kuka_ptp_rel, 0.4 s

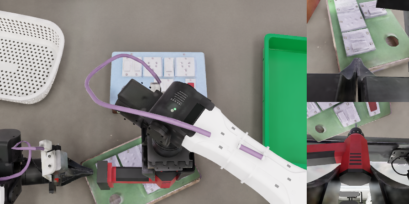R joints 54 105 107 -92 2 52, 168 -38 202, 1 0 -100, 3 -100 0, 44. L joints -3 77 14 16 72 45, 201 139 62, 15 -96 -22, -99 -16 3, 0. Camera -4 0 962, 39 -1 -92, 1 -100 2

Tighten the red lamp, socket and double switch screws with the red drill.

R: PTP_REL {A1 3.98, A2 4.72, A3 5.45, A4 -1.32, A5 -0.17, A6 -17.58}
R: GRIP(0.0)
L: PTP_REL {A1 0.28, A2 0.20, A3 0.21, A4 -0.46, A5 0.23, A6 0.91}
